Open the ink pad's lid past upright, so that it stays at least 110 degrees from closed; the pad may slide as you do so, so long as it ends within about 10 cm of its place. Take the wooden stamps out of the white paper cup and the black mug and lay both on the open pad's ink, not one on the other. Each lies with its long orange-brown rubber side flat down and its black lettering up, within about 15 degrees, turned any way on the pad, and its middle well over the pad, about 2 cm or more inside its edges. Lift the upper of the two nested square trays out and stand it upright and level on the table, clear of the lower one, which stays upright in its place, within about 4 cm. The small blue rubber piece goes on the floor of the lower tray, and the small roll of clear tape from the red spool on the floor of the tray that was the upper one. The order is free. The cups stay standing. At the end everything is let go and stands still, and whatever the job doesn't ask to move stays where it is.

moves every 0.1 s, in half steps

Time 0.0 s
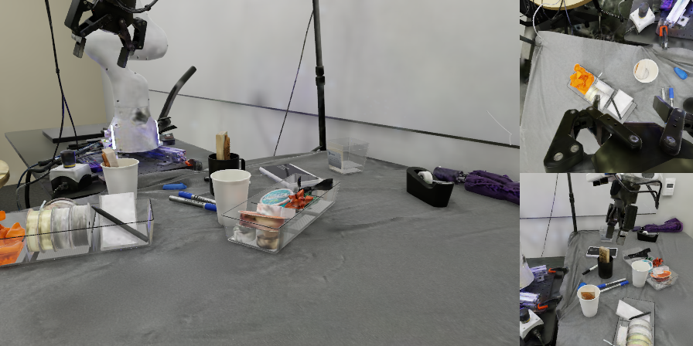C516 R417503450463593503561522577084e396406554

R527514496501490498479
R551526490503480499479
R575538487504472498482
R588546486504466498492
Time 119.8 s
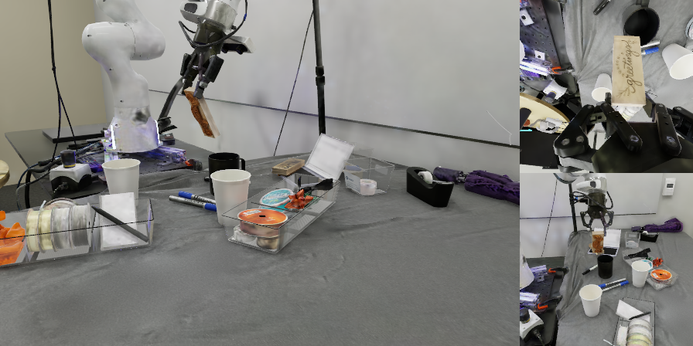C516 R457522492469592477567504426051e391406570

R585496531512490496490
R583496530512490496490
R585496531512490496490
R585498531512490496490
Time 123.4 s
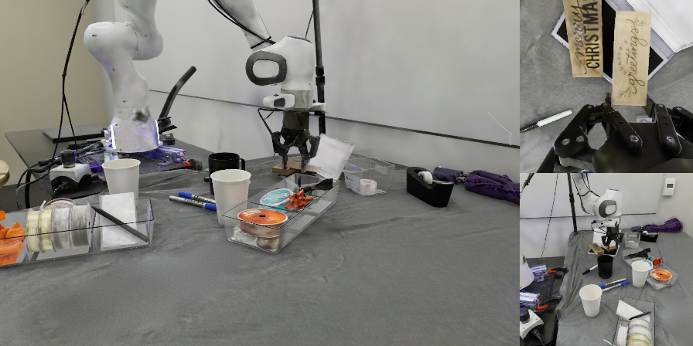C516 R522576513500600502585501448051e443428534

R495538478496494500490
R495534478496494500490
R496528481496494500490
R498526482496494500490
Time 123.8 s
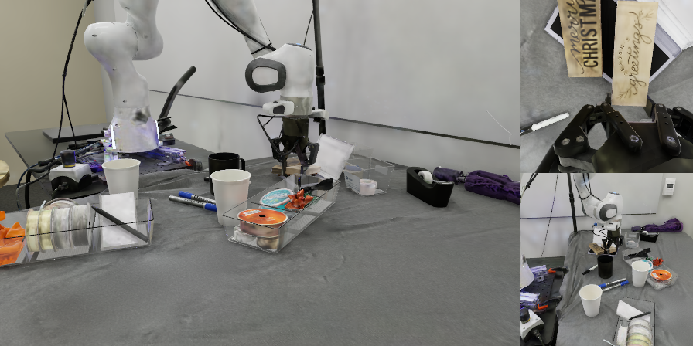C516 R521580512499600502585502448051e445430533

R498524482494494498490
R498524482494494498490
R496526481494494498490
R495524482496494500490
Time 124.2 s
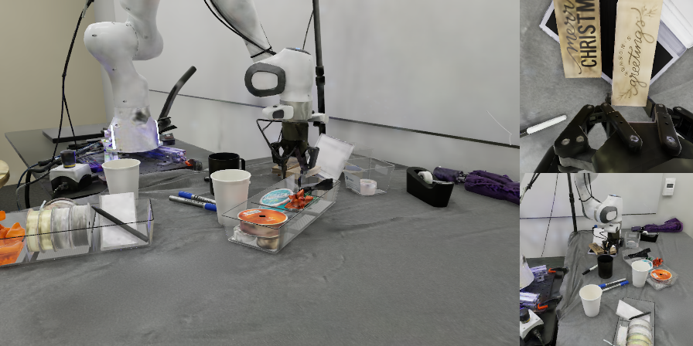C516 R521583511500600502585501448051e446432532

R496518483496494500490
R496512483494494498490e510506507
R498508484494494498490e508502510
R497504486494494498490
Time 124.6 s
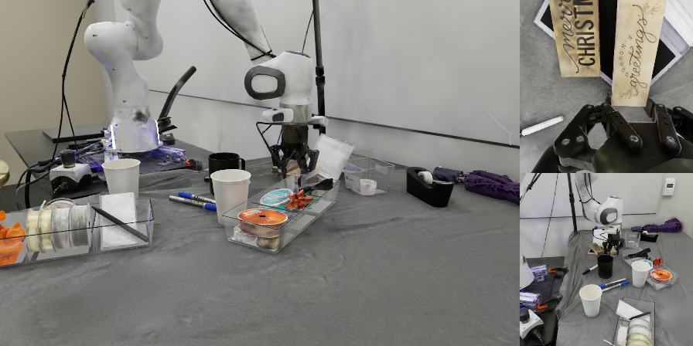C516 R522584510500600501586501449051e447433532

R495502490496496500490
R495500492
R494500494
R494500494
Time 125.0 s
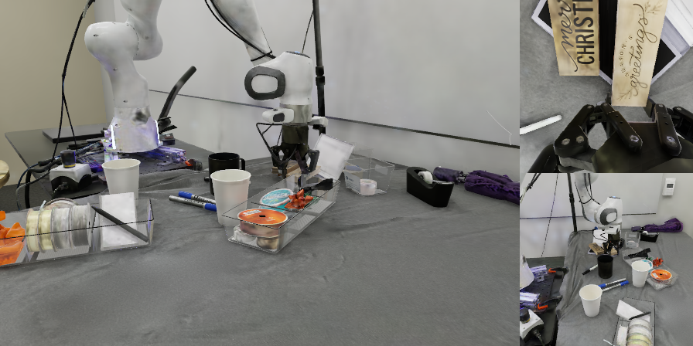C516 R522584510500600500587500450051e448433533

R494500494
R494500494
R494500494500500500514
R493500496500500500514
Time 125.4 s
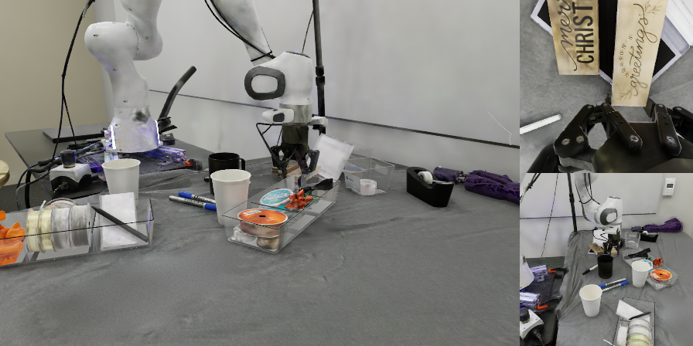C516 R522584509500600500587500450055e448433533

R495500497500500500514
R496500502500500500507
R498456506
R498414506
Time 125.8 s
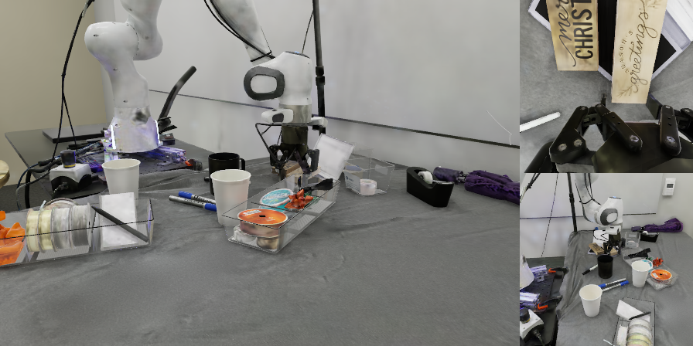C516 R522584508501600499587499450065e447432533

R498372506
R491344511
R483330515502500504519
R476330518504500505519
